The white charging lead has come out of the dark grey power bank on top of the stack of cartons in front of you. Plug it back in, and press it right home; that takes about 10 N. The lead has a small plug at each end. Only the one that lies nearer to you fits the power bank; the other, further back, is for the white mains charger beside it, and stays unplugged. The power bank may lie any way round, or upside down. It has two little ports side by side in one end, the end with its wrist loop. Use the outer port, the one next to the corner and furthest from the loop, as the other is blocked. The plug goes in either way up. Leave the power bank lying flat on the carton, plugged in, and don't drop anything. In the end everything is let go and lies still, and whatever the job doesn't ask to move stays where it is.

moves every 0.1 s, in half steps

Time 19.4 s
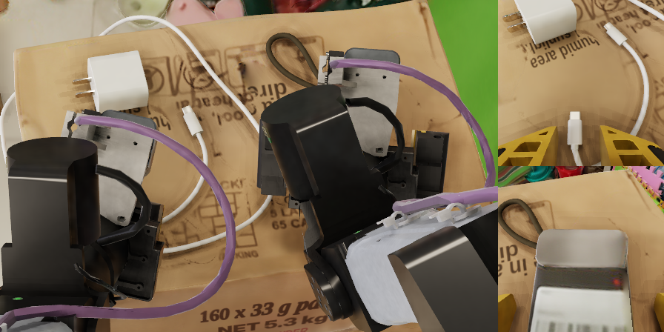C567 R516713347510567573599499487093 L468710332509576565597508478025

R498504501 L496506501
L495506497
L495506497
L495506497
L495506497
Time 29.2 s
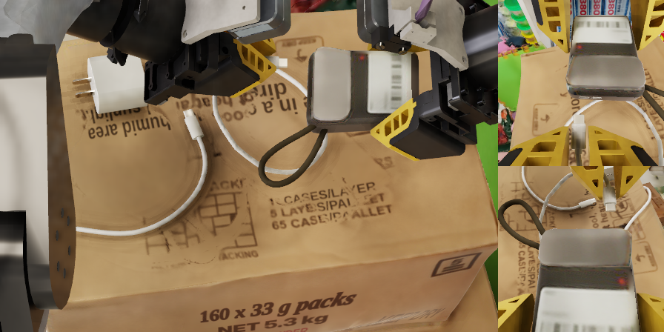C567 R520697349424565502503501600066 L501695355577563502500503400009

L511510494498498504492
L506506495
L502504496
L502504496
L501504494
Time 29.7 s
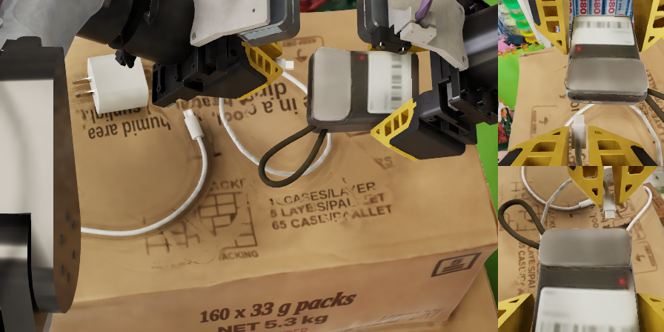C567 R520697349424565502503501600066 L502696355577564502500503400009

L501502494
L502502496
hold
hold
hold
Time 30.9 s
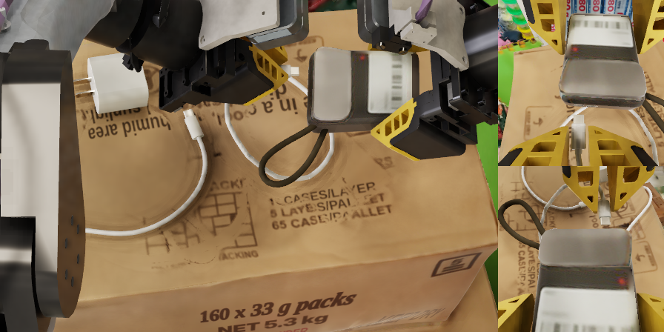C567 R520697349424565502503501600066 L503697354576566501501500400009

L511498501
L515496503
L518496503
L517494502
L513494503
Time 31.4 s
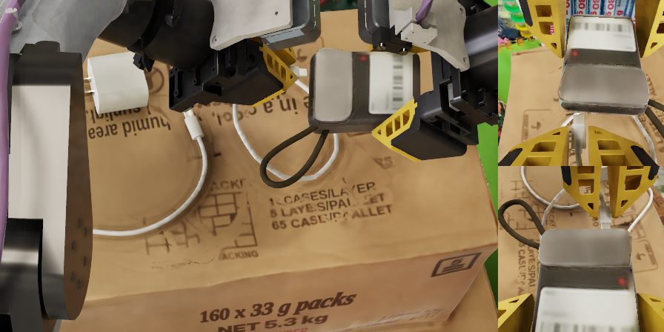C567 R520697349425566502503501600066 L505697354575567501501500400009

L507494502
L507494502
L507492502
L507492502
L507494502
L507492502
L507494502
L507494502
L506496501
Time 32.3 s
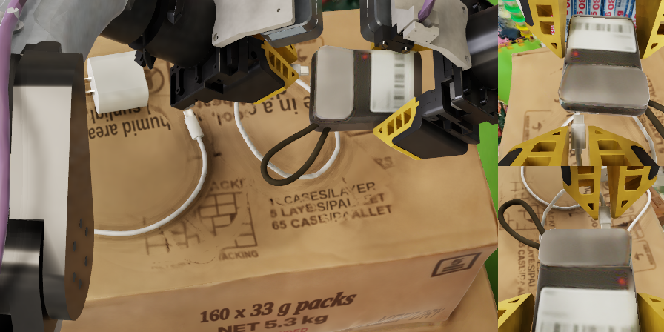C567 R520697349424565502504501600066 L505697354574567501501500400009

L504498499
R499504498 L504498499
R500504500 L504498499
R500504500
R500504500 L504498499
R499504498
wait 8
R497502500 L506500498
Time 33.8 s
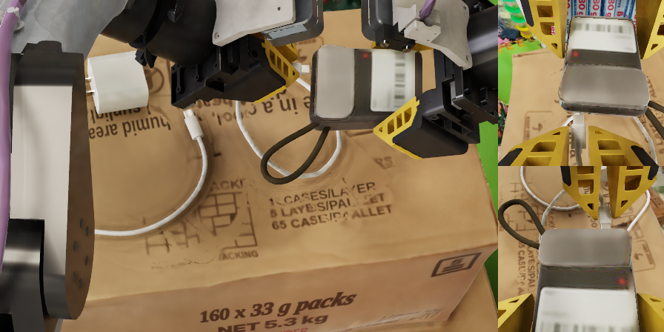C567 R520697349424565502504501600066 L505697354575567501502499400009

R493500498498498501490 L510502497498500494492
R487498497498496504490 L517498496499502493492
R482494497499496506490 L523496494500504490492
R479494497499496508490 L525494492500504490492
R476492496499494508490 L529492491500506487492
R472490495499494511490 L534490490500506484492
R466488494500494513490 L539486488500508484492
R464486494500492513490 L542486488499508483492
R462484492500492516490 L544484487500510482492
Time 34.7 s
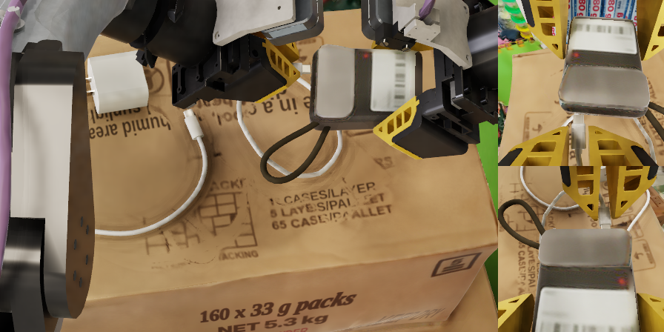C567 R520697349424565502505502600066 L505697354575566501502499400009

R462484492500492516490 L544484487500510482492
R464484494501492514490 L544484487500508484492
R464484494501490514490 L541484487500508484492
R464484494501490514490 L541484487500508484492
R464484494501490514490 L541484487500508484492
R464484494501490514490 L541484487500508484492
R464484494501490514490 L541484487500508484492
R464484494501490514490 L541484487500508484492
R464484494501490514490 L541484487500508484492
R464484494501490514490 L541484487500508484492
R464484485501492514490 L543484477500508484492
R467482476501492514490 L544486469500508484492
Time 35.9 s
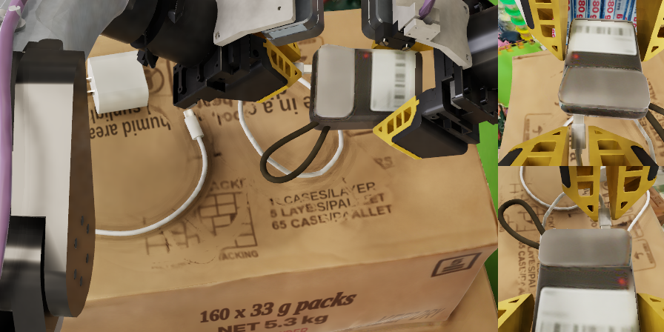C567 R520697349424565502505502600066 L505697354576565500501499400009

R470480457501492517490 L550486451500508484492
R472476445501492517490 L553480438502508483492
R468466459507490518490 L550472451506508485492
R468458467511490519490 L549462459510508487492
R466458468511490519490 L549462462511508485492
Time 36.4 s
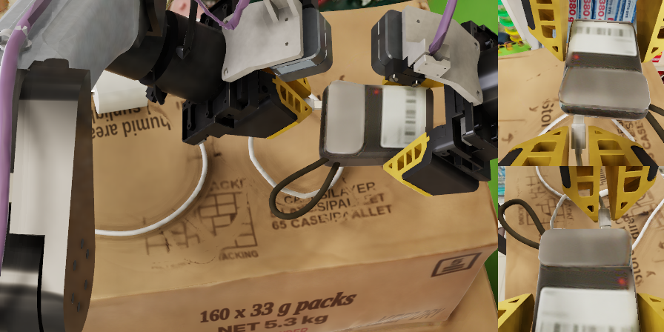C567 R522698341425566501506505600066 L508699347577564498501496400009

R464462463508490522490 L548468455507508486492
R463464465508490522490 L548468458507508486492
R461464475508490522490 L544468466507508486492
R460464476508490522490 L544468469507508486492
R460464476508490522490 L544468469508508485492
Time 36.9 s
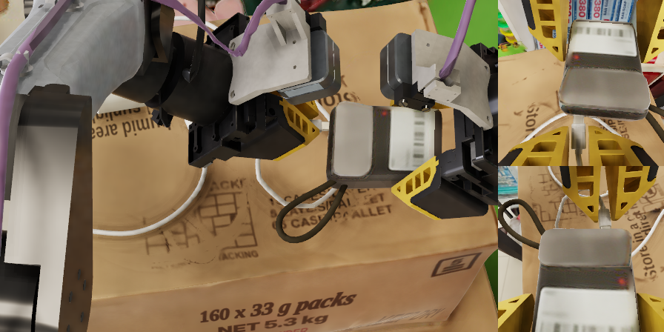C567 R523698336425566501506505600066 L509698342577564498501496400009

R460464474508490522490 L544468466508508485492
R460464474508490522490 L546468465508508485492
R459464479508490522490 L544468471508510485492
R459466485508490522490 L543468477508510485492
R457468489506490523490 L542468481507510486492
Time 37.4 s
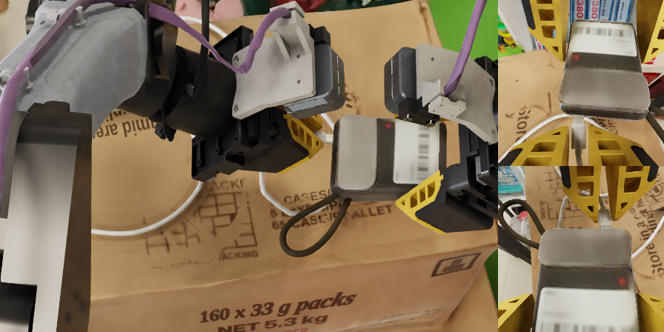C567 R524698334425566501506505600066 L509698339577564498501496400009

R457468489506490523490 L540468480507508486492
R457468489506490523490 L540468480507508486492
R457468489506490523490 L540468480507508486492
R457468489506490523490 L539468481507508486492
R455468490506490523490 L539468481507508486492
R455468490505490522490 L539468481507508486492
R455466490505490522490 L539468481507508486492
R455468490505490522490 L539468481507508486492
R454466489505490525490 L540468480510510484492
R454464489505490525490 L542468478514512483492
R451464488505490525490 L545468479517514480492
R450462490503490526490 L545468479519516479492
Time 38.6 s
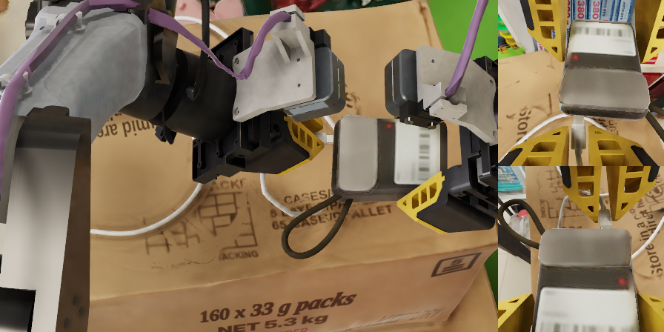C567 R524698334425566501505503600066 L510698339578563499501498400009

R449460488502492527490 L545466479521518478492
R446458488501492530490 L546464477522520476492
R443456488501492530490 L546464477522520476492
R443454488500494531490 L546462477522520476492
R441454489500494531490 L546462477522520476492
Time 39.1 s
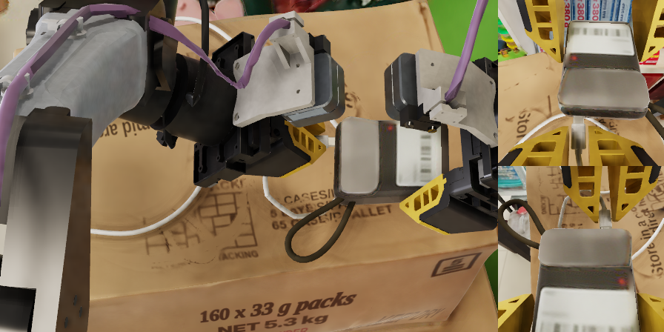C567 R525698334426567501503502600066 L510699339579562499500499400009

R441454489498494533490 L545462479521520478492
R441454489498494533490 L545460479521518478492
R441452489498496533490 L545460479521518478492
R441452489498496533490 L545460479519518479492
R441452489498496533490 L545460479519518479492
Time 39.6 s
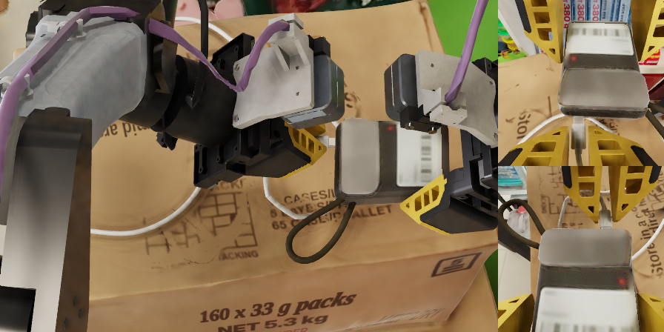C567 R525698334426567501503501600066 L510699339579561500499500400009

R441452489498496533490 L545460479519518479492
R441452489498496533490 L545460479519518479492
R439450489498496535490 L546456477518520478492
R435446491498496538490 L549452478517520473492
R434442492499498540490 L552448475515522472492
R431440492499498543490 L554446474516522469492
R430436493499498545490 L556442474513524466492
R428436495500498547490 L558440473513524466492
R431438495499500545490 L555446472510522468492
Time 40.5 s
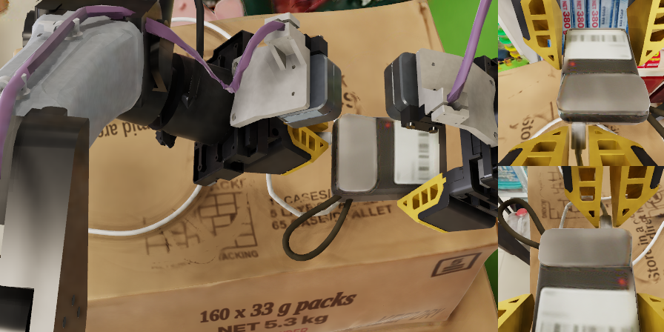C567 R524697334425566502502499600066 L511697339581559500498503400009

R431438495496500545490 L557446471509522470492
R430440493496500545490 L557446471509522470492
R431440492496500545490 L557448471507520471492
R432442494496500542490 L557448471507520471492
R432442494496500542490 L557450471506520469492
R431442492495500544490 L557450471506520469492
R431442492495500544490 L558450470507520471492
R432442494495500544490 L558450470506520469492
R432442494496500542490 L557450471506520469492
R451456494496500532490 L542462478505516478492
R469470497498500523490 L525476487503510485492
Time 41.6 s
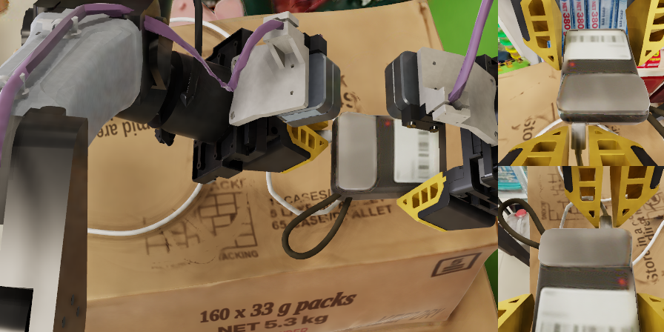C567 R524697334424565502502499600066 L510697339581558499497504400009

R487486497499500511490 L511488494502506493492
R504500499500500500490 L494502499500500500492
L496502501500500500522
L497502500502500499522
L494504499501500502517
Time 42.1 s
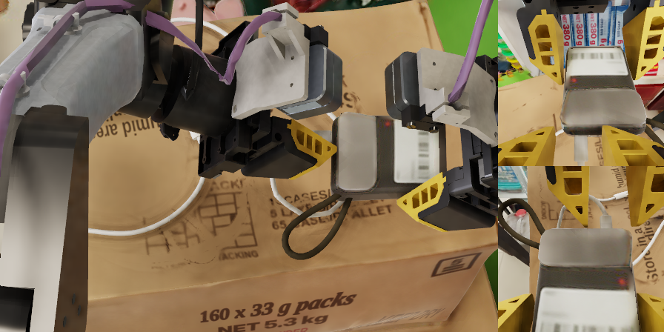C567 R524697334424565502502499600066 L513693339585552498495504400029

L485522497500498510500
L477530501501496517500
L476532502501496520500
L467518501501496520500
L460500502501496520500
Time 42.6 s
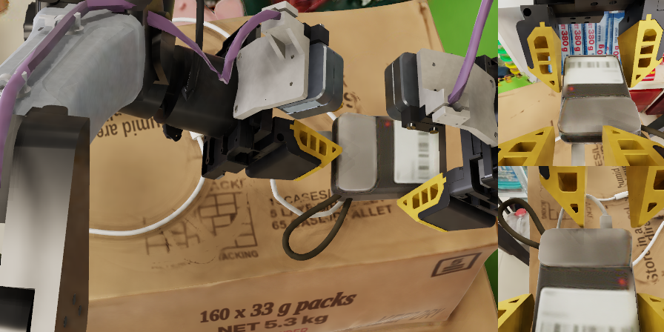C567 R524697334424565502502498600066 L513692338586551497495502400030

L447476502501494520500
L435454507504492523500
R501502520497506503490 L426442504503490526500
R500508541497514503490 L423434499502490527500
R503518570497526503490 L421438493500490528500
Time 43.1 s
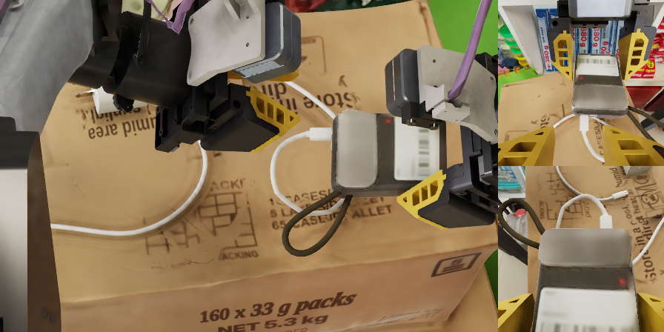C567 R524697336424565503504499600066 L504682341584554501501501400030

R504530593498538501490 L420448488496490529500
R505528584500534500490 L435468484496494527500
R503532586501540502490 L441476482495494525500
R503536578501542502490 L445480481496496524500
R502538568501538502490 L450482484498496523500
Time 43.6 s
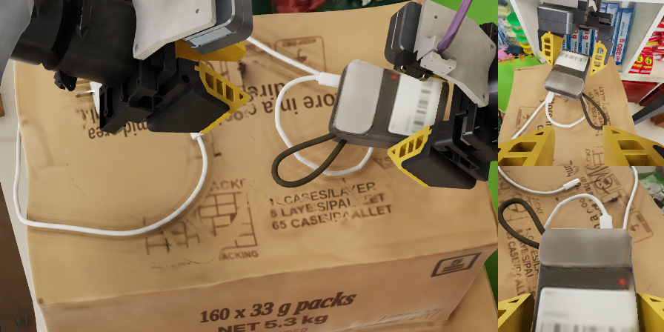C567 R525702347427566518525501597066 L495675341581559503506497400030

R503542557501540502490 L461486488502498522500
R505542553503540500490 L471494487503500519500
R507542549503538497490 L477498488503502519500
R510526549506530495490 L477498491505502519500
R511518551511522494490 L475498492505502519500
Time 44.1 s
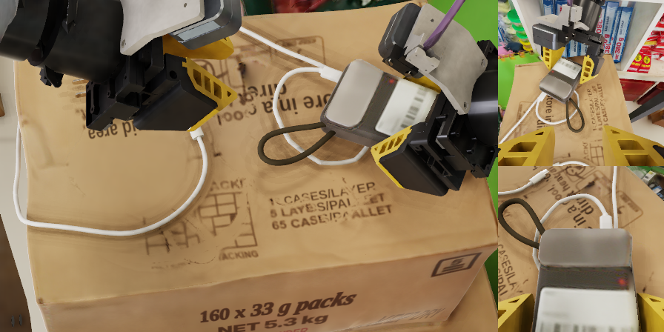C567 R524709350430566527542507590066 L493674341580560503506496400030

R510518544512518495490 L478500492505500519500
R509524536511514494490 L479498494506500516500
R509528529509512495490 L483500496505500512500
R507528530509512495490 L487504497501500507500
R509528529509510495490 L494508499
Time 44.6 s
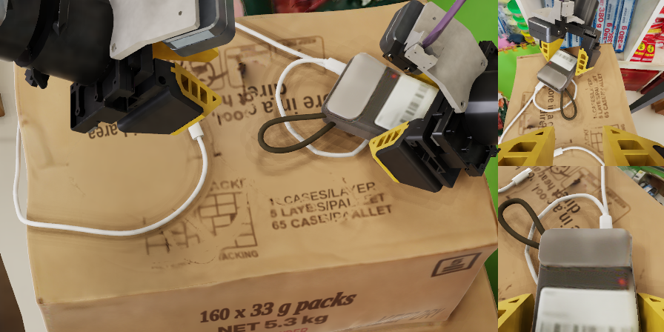C567 R524711351432566532547507588066 L491673340576565504506499400030

R509522529509508495490 L498506501
R507516528511506494490
R509512526511506494490
R508512525509506492490
R508512525508506494490
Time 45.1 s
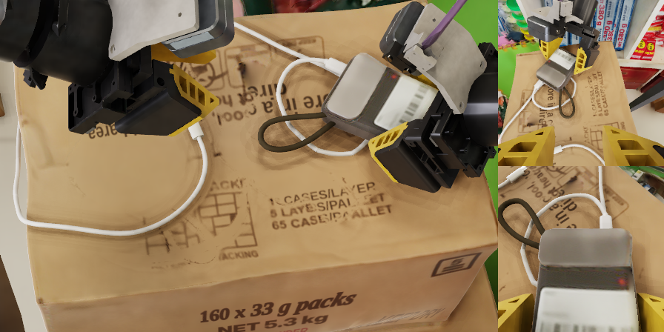C567 R524712352432566532548506588066 L490674340575566504506499400030

R508512525508506494490
R508512522508506494490
R508510519508504494490
R509510514506504495490
R509508511503504495490
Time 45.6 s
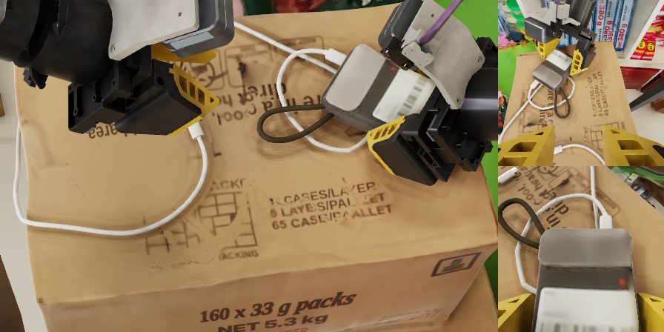C567 R524713354433565535549503587066 L490674340575566504506499400030

R508508506502502496490
R508506504
R507506502
R506506501
R503506500
R503504500
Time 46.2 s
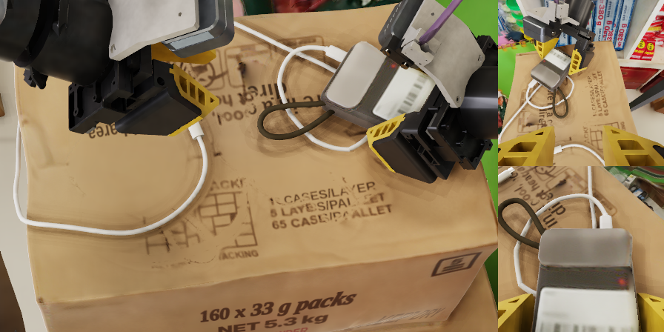C567 R524713355433565536549502587066 L490674340575566504506499400030

R503504500
R503504500
R502504499
R502504499497500497529
R502504499497500497529
R502504499499500498525
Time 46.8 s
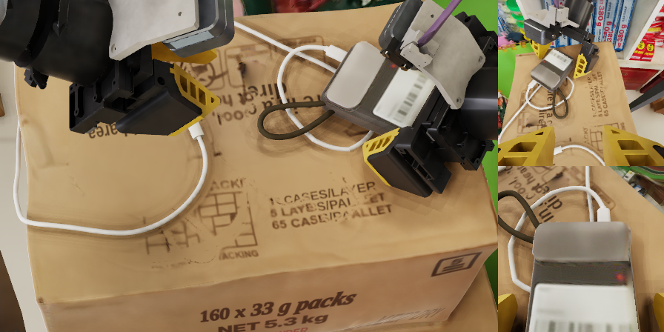C567 R525714355435566537550501587092 L491674340575566504506499400030

R497496497
R497498497
R497498497
R497498497
R503474495
R508450491
R517416489
R524384485
R525366487507498502500
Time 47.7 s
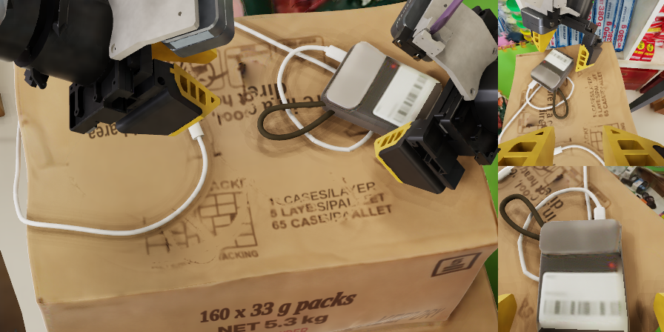C567 R528708354436568535551503586092 L491674340575566504506499400030

R520366486508496504500
R506404482507496505500
R498440478502496506500
R493460479501496507500
R493460485504496507500
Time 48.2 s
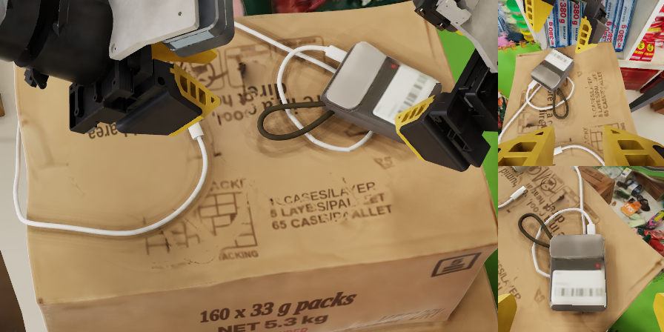C567 R531698353437569535551503586092 L491674340575566504506499400030

R494458489507496505500
R494458492508496506500
R495460497509496505500
R496470498508496506500
R494482499505498506500
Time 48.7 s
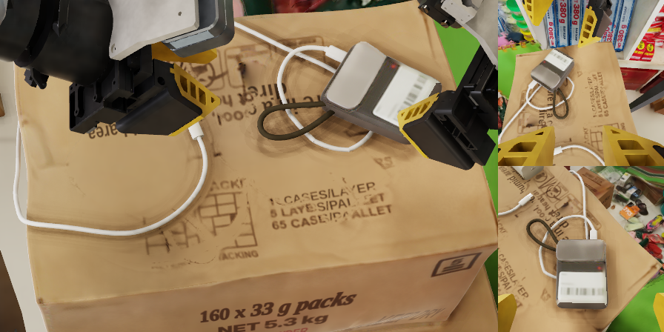C567 R531694352436567537550501586092 L491674340575566504506499400030

R494492499
R494496499
hold
hold
hold
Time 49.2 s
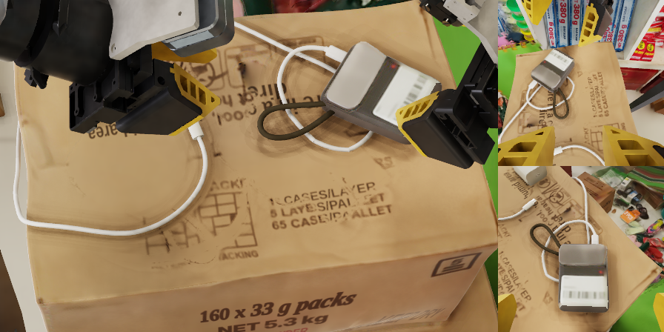C567 R530693352434566537550501587092 L491674340575566504506499400030

hold
R499504498
R499504498
R499504498
R499504498
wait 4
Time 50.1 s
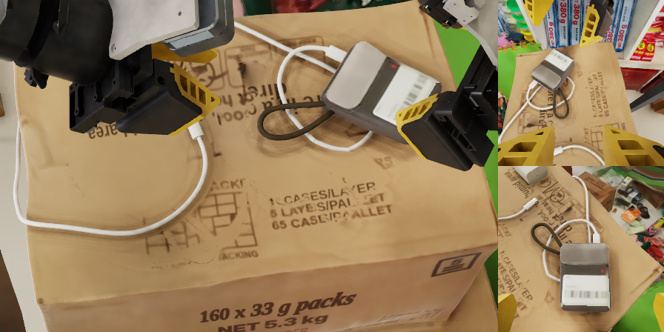C567 R530693352434566536550502587092 L491674340575566504506499400030

hold
hold
hold
hold
hold
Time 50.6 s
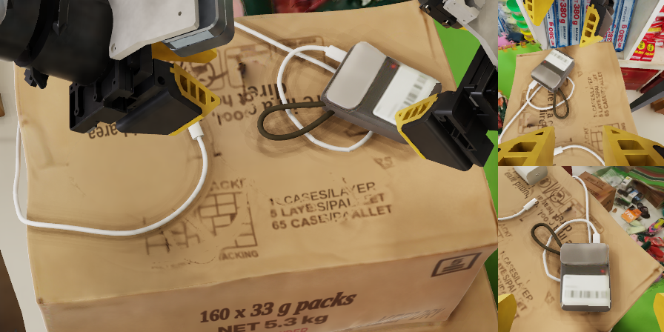C567 R530693352434566536550502587092 L491674340575566504506499400030

hold
hold
hold
hold
hold
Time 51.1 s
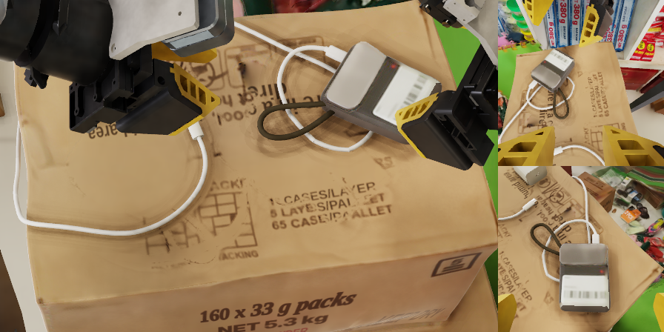C567 R530693352434566537550501587092 L491674340575566504506499400030

done
